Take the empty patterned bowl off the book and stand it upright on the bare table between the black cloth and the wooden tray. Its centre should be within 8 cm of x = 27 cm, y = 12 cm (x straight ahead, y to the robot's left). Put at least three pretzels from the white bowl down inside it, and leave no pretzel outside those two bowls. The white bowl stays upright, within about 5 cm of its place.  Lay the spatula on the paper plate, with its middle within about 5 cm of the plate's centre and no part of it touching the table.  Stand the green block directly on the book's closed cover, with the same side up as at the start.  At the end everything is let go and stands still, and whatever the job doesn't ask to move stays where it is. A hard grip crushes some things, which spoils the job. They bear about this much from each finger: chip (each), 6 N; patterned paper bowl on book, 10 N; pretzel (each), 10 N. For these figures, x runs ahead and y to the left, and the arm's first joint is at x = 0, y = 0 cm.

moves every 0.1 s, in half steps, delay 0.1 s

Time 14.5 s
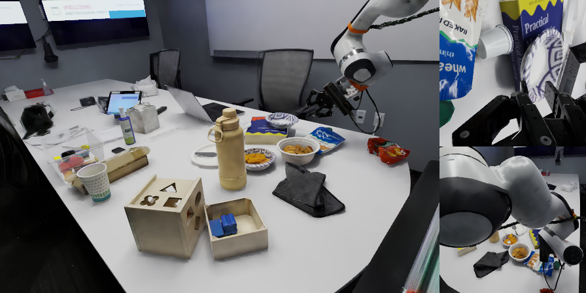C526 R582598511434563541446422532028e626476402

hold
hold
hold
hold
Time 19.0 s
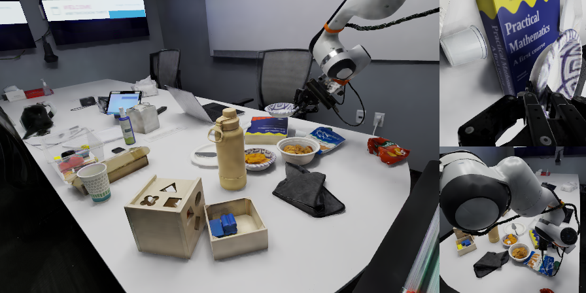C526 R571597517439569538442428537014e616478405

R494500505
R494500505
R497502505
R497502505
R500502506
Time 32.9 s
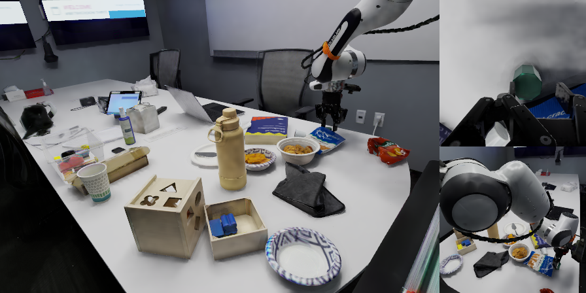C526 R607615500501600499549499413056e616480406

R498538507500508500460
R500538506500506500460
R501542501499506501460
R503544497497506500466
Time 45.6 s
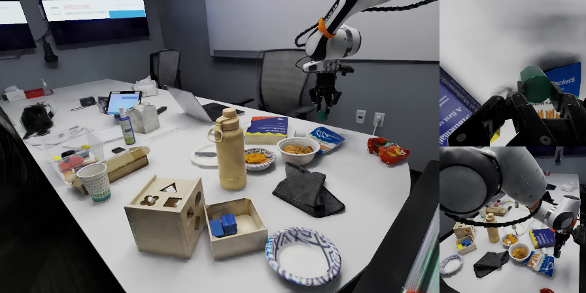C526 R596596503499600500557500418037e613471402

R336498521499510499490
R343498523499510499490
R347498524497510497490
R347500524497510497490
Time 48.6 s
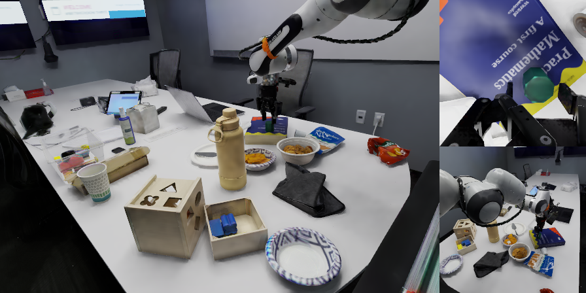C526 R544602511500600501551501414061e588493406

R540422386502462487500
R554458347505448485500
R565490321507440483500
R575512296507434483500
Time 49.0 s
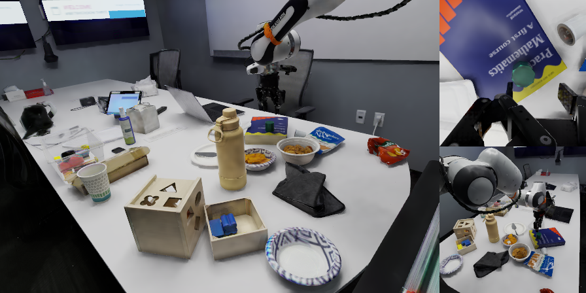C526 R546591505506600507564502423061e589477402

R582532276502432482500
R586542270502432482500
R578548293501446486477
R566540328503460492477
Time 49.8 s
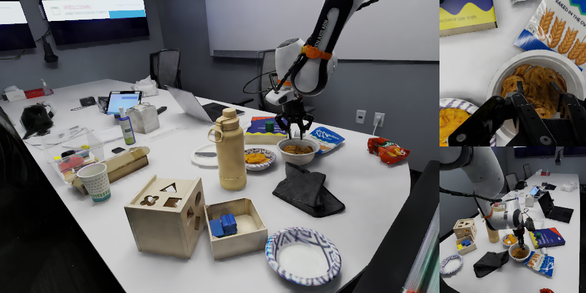C526 R562606465515598516590493458038e592456390

R506500465
R504494475
R501490480
R501488483
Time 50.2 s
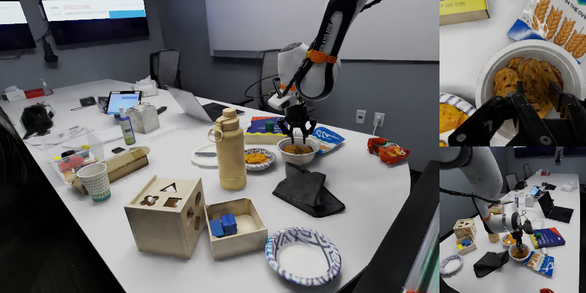C526 R563608462515598516590493458038e591456390

R500488482
R500488482
R502488482
R504488486
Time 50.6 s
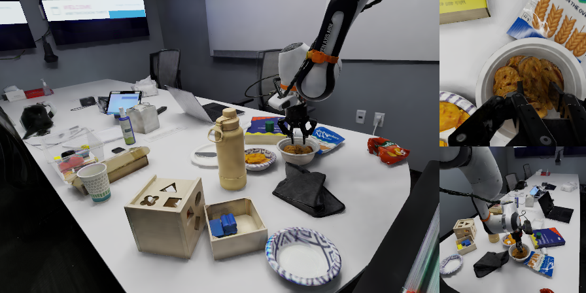C526 R563608461514598517591494458038e591456390

R503490492
R502492496
hold
hold
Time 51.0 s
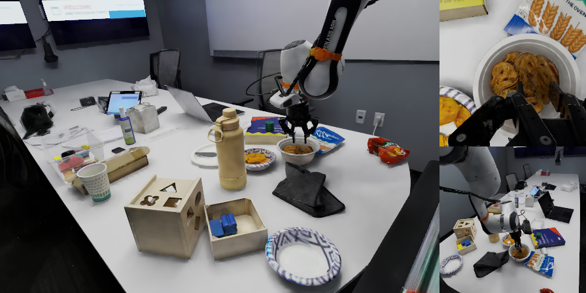C526 R563606459514598517591495458038e591454388

R500504503
R500506503
R500506503
R498506504
R498506504
R498504504
R498504504
R498504504
R497516505
R497526505501498501500
R497536508
R495542512
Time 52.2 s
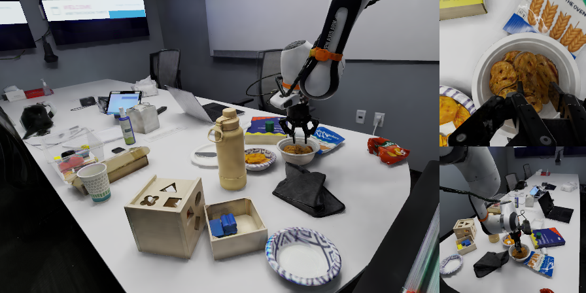C526 R564607459514598517591495458038e591454388

R494540514
R494534514
R494528514
R495524512
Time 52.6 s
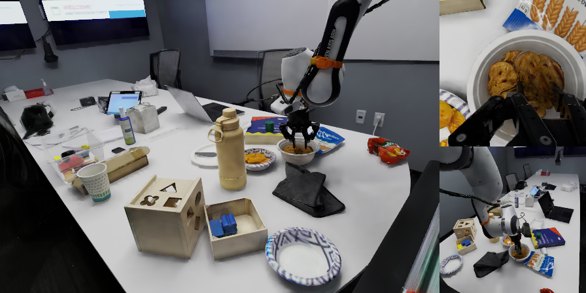C526 R564612459513598517591495459038e590458391

R495518512
R494512511
R494508511
R495504510
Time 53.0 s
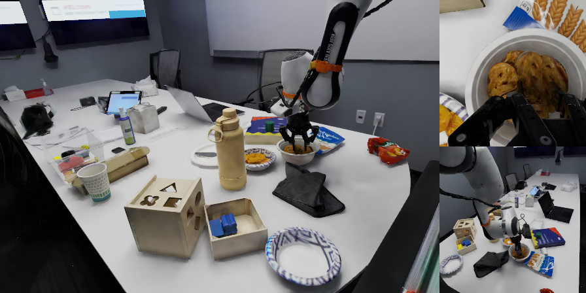C526 R564614459513598517591495459038e589459392

R495504510
R497504508
R497504505
hold
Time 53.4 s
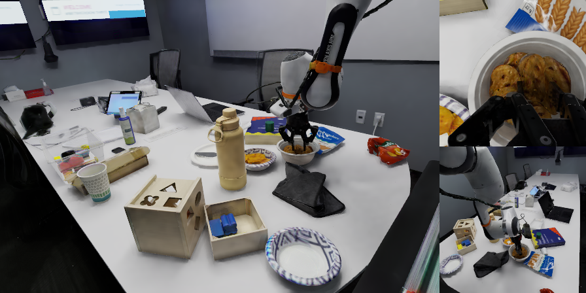C526 R563615460513598518591495459038e589460392

hold
hold
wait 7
R501498499501500499494
R503498497501500499494
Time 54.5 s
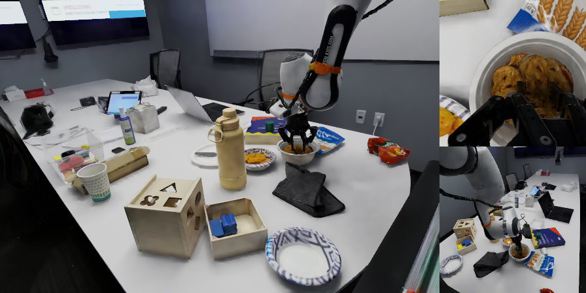C526 R563615461513598518591495459038e589461393

R503498497501500499494
R502498496
R502498496
R502498496
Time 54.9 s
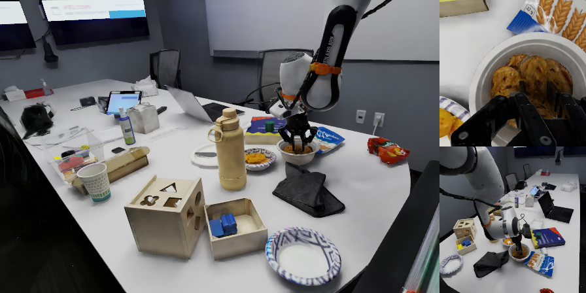C526 R563615461514597519591495459032e588460392

R502490496
R502484496
R502462496
R502440496
R503418495
R505406488
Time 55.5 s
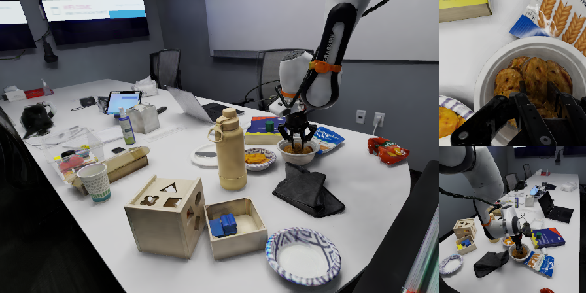C526 R562612462513597520591497459032e589459391

R509426484495500497500
R514448480492500497500
R514472477492498497500
R513488478490498498500
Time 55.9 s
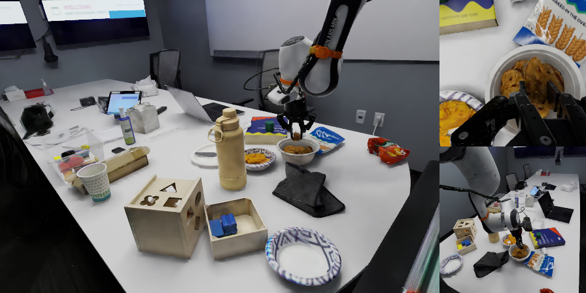C526 R562603463513597522591498458032e591453387

R511494479492500497500
R509492484493500498500
R508490488493498498500
R506490492
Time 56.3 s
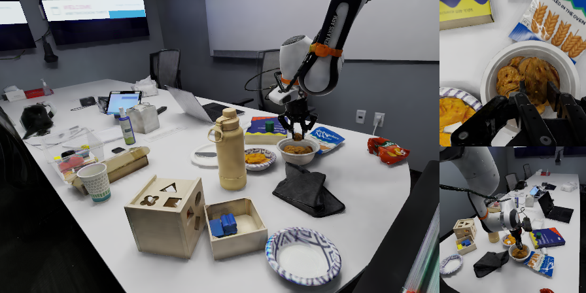C526 R563603461513597519591496458032e592452387

R504492496
R501496499
hold
hold
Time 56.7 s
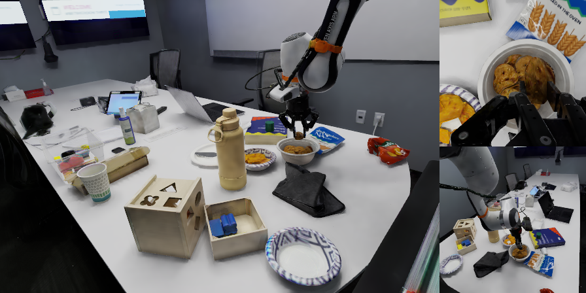C526 R563601460513597518591495459032e593451386

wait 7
R492498483
R487492461
R475486418
R462478383
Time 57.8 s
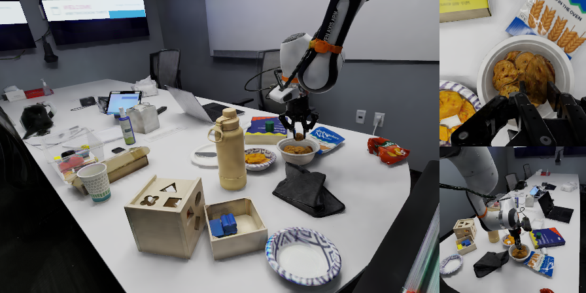C526 R563602458514598517591494460032e593450385

R456472355
R453470343507502502500
R456476338507502502500
R461482339508502503500
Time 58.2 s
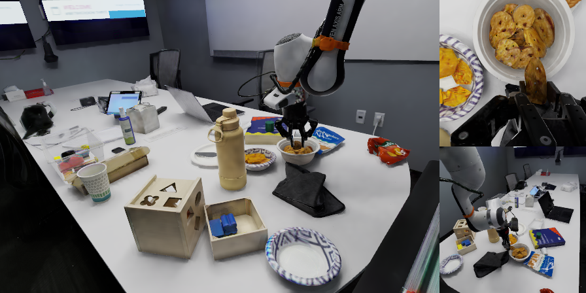C526 R555601438515598515591492460032e589445378

R460488342507500505500
R460492345507500505500
R459494346505502506500
R456496349505502506500
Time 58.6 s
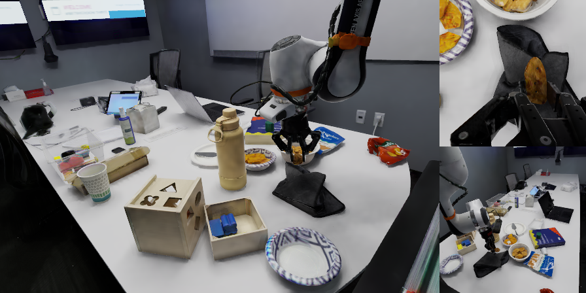C526 R549601414516597516591492460032e584441369

R453496349505502506500
R452496347505500506500
R450496346504500507500
R452496347504500507500
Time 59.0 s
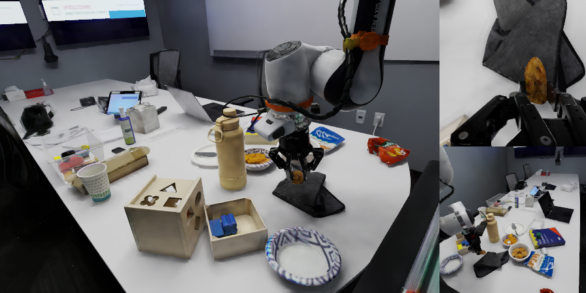C526 R542603391516597516591492460032e579439361

R452498350505500506500
R453498352504500504500
R455506360505500503500
R458514366505502503500
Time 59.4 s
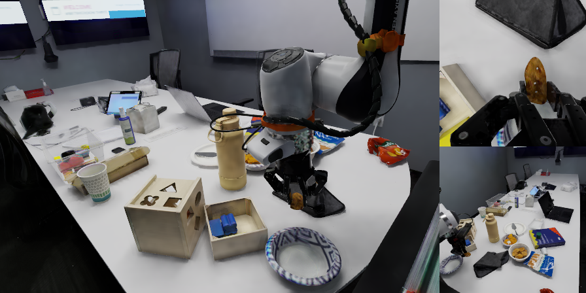C526 R535604367514598516592493461032e574439355

R465522389504504502500
R470532409
R475534439
R474532459
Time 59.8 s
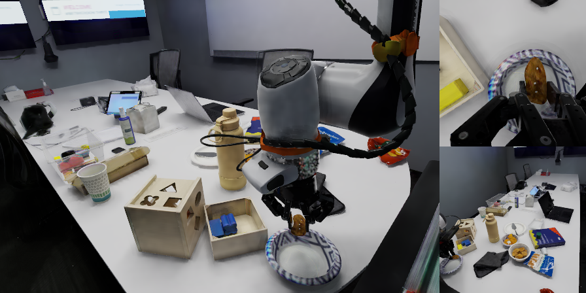C526 R532605350514597518592494461032e569439349

R477526478
R479520489
R483514496
R483510499
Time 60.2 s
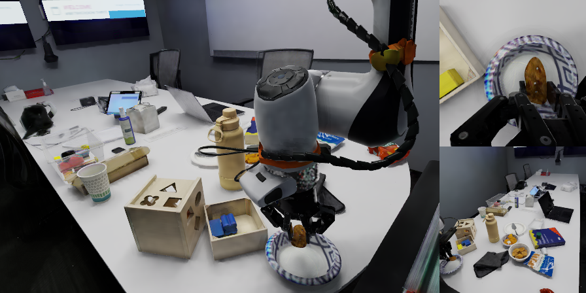C526 R531608346515597517591493460032e566441349

R484508501
R486508499
R487508498
R492508497
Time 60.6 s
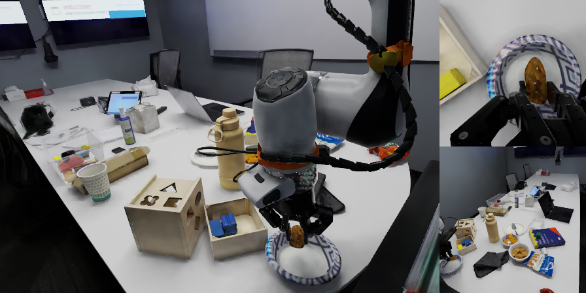C526 R529608346514597518591494460032e565442350

R496506498
hold
hold
R501498504
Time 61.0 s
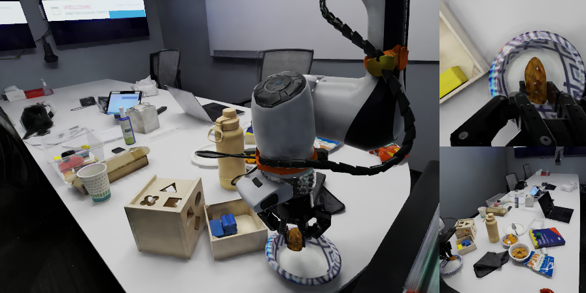C526 R528609346514597518591494460032e564443350

R501496504
R501496504
R503496503
R501496501
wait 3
R495516494
R489536488
R487548485
R485560481
R488562481
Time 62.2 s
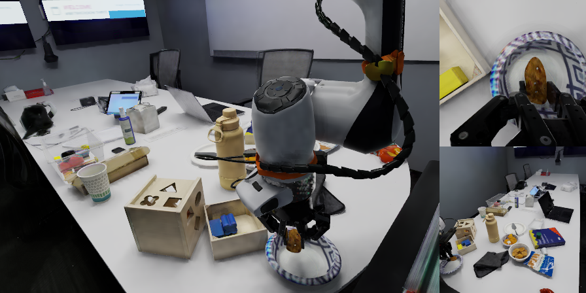C526 R528612346514597520592495460032e562445350

R489560485
R492546488
R492534488
R492522488
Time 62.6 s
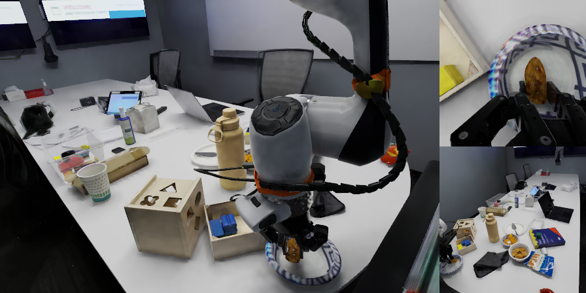C526 R527617345515597520592494460032e556449351

R494516487
R494512487496502504508
R496512487496502504508
R498512489496502501505
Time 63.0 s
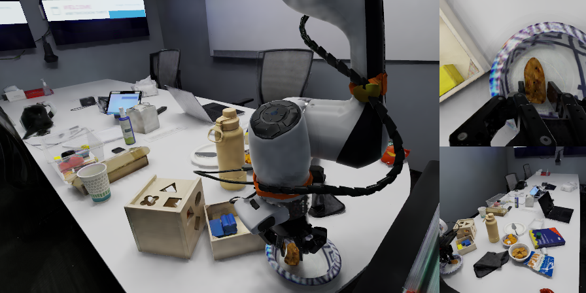C526 R527619345514597520592495460037e555451351

R498510491
R499506496
hold
hold
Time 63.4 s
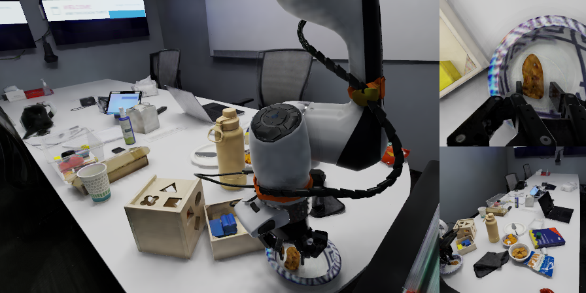C526 R527620344514597518591495460040e554452351

hold
hold
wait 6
R501456504
R503416506
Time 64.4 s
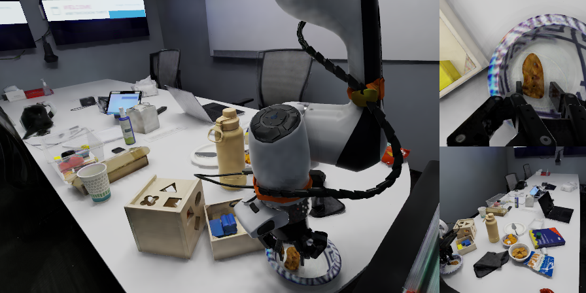C526 R526620344514597518591494459040e555451351

R509388535503502500500
R526370568506504500500
R546392614509510498500
R560420642510514496500
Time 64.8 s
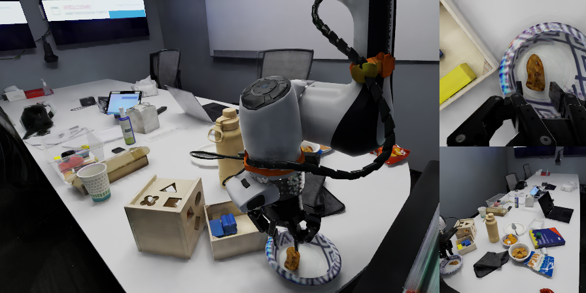C526 R524609347513598515589495455040e563444351

R567450655509518495500
R567470655507518493500
R562480654507520493500
R557484650506520495500
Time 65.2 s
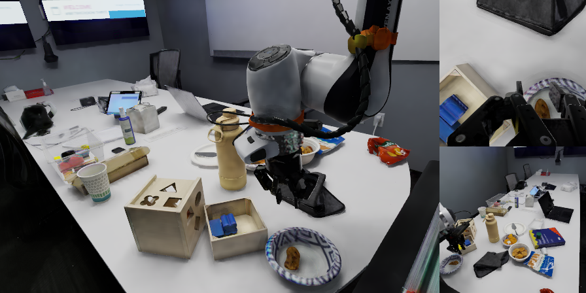C526 R531602370515597517583497445040e575438354

R548484653506520495500
R543484655506520495500
R541484657506520495500
R541488657505520493500
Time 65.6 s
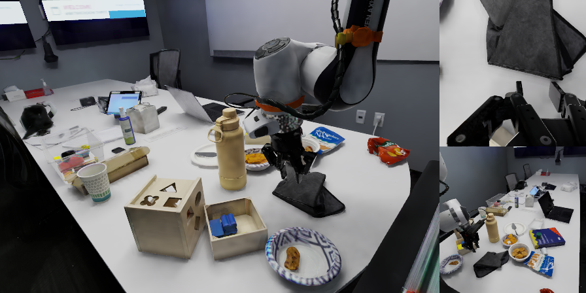C526 R538600393518597518576498434040e579438359

R541492654505518493500
R540498652502520493500
R540504652502520493500
R538506654500520492500
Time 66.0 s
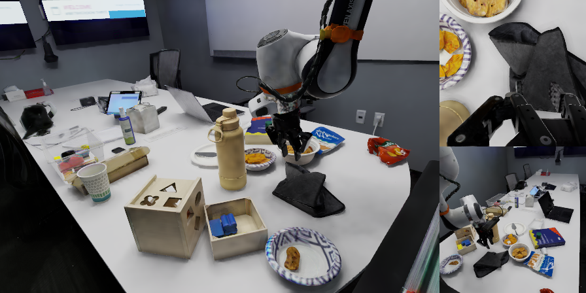C526 R544596416520596519567501425040e583439365

R538512654500520492500
R537518655500520492500
R533538639499516493506
R527556623499512493506
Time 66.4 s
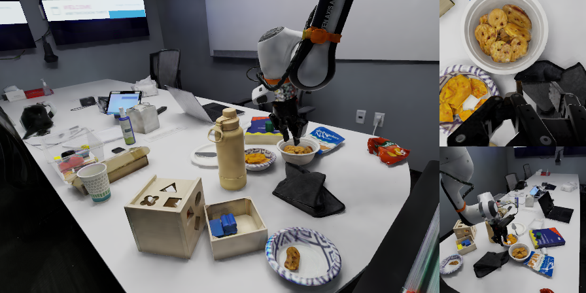C526 R551595439523596518557502418040e584443372

R520570592496506493505
R513576569495502494500
R507566547495498494500
R502554536496498496500
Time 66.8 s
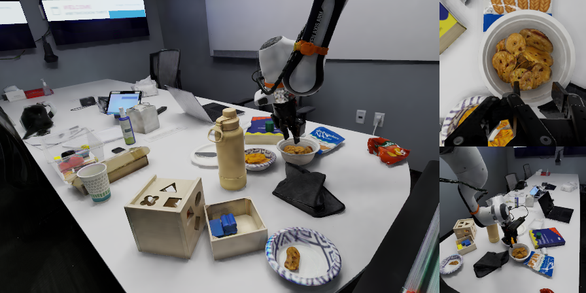C526 R554602452524595518553502415046e583451381

R500536524496496496500
R498522515497496497500
R500514508497496497500
R501510507
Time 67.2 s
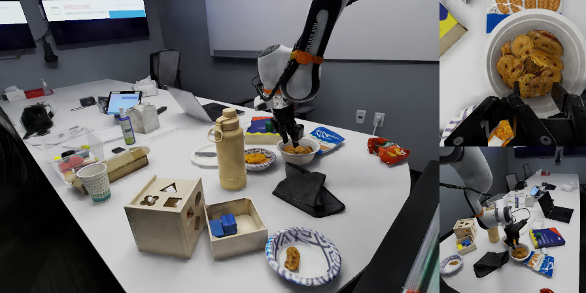C526 R554606455525595517552501415046e581455385

R501510504
R503510503497496497500
R503510503
R504508502
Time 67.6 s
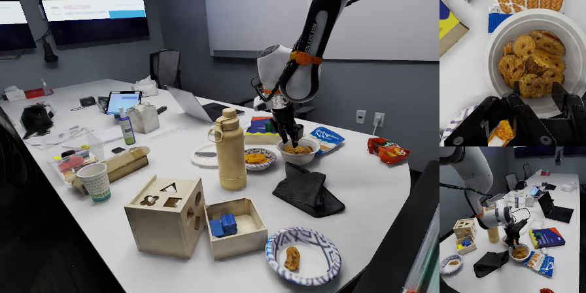C526 R554607456525595517553501415046e581455385

R503504500
hold
hold
hold
